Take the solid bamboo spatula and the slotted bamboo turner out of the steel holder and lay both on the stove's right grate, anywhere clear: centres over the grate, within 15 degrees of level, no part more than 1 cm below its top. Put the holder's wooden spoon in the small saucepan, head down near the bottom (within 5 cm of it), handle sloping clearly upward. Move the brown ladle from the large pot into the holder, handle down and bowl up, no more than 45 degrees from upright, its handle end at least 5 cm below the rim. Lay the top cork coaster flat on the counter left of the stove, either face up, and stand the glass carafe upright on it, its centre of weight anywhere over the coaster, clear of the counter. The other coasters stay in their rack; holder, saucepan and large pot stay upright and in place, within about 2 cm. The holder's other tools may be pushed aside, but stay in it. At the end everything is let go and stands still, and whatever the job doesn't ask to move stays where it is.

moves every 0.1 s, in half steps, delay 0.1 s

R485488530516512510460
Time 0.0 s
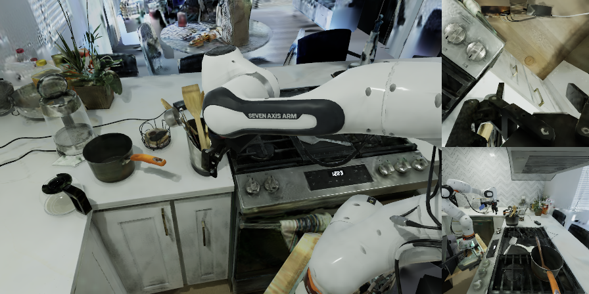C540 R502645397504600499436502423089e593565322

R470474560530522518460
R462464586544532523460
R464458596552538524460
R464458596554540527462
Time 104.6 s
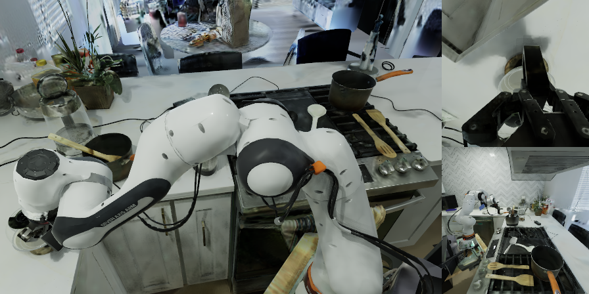C540 R381669362461590519456500410028e521580349

hold
R503500500500500497528
R504500498500500497528
R504498498500500497528
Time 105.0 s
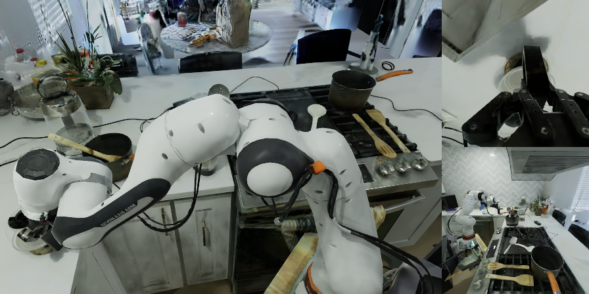C540 R380669362461590519456500410035e521580349

R506498497500500497521
R513484495500500497512
R520468491
R529450487
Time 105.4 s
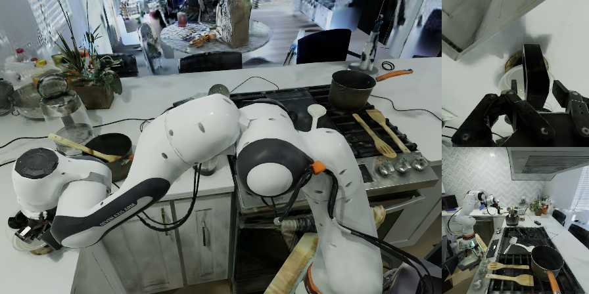C540 R380668362461590519455500410056e521580349

R541434481
R552416475
R560406472
R569402469496498496500
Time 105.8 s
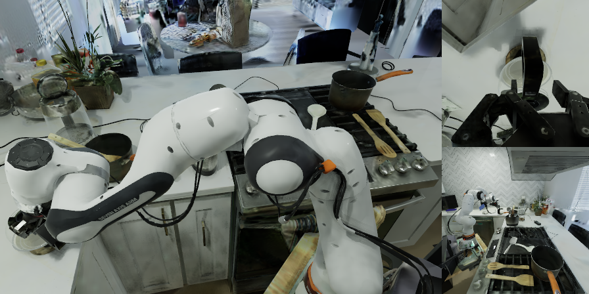C540 R382657361460589521455501411056e525576348

R574402466496498496500
R564434473497496494500
R553468479497494494500
R542498485496494493500
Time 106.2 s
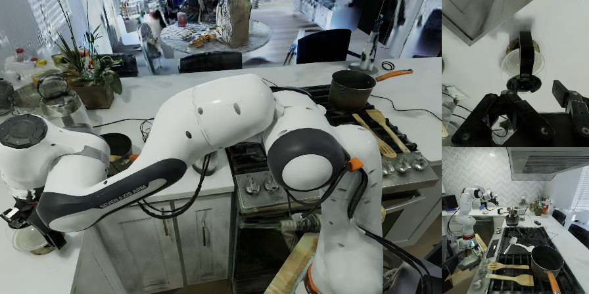C540 R387643358460589522454501411056e532572346

R532514487496494493500
R527514489494494494500
R525510491496494496500
R521504492497496497500
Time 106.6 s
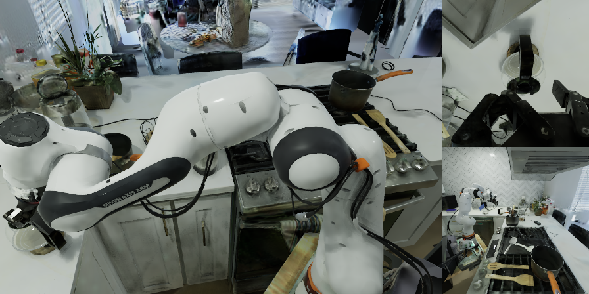C540 R389645357462590520455500411056e533571345

R517498497
R511496497
R504496498
hold
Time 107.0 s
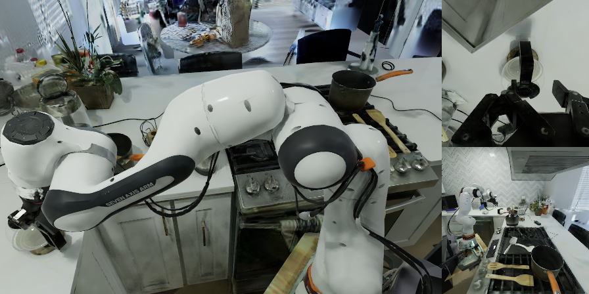C540 R392644357462591519456500410056e535570345

hold
R494502500
R494502500
R494502500
R494502500
R494502500
R494502500
R494502500
R494502500
R496502499
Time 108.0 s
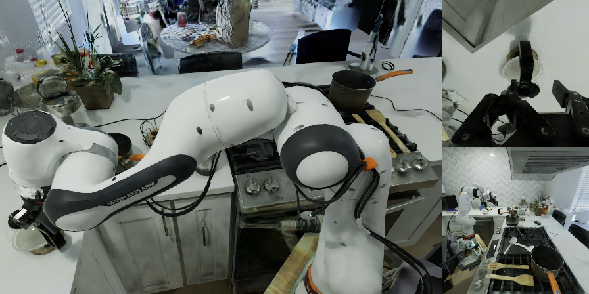C540 R392644357462591519456500410056e536570345

R496502499
hold
hold
hold
hold
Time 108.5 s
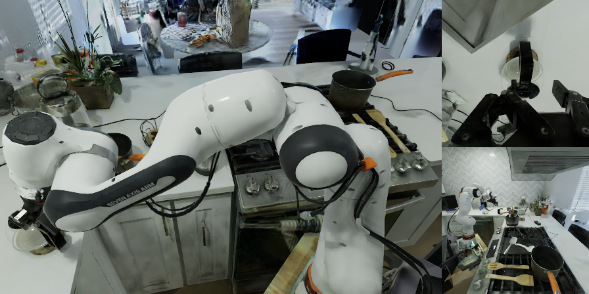C540 R392645357462591519456500410056e535570345

hold
hold
hold
hold
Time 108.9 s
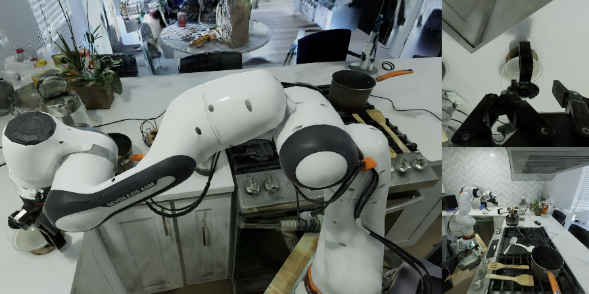C540 R391644356462591519456500410056e535570345

done
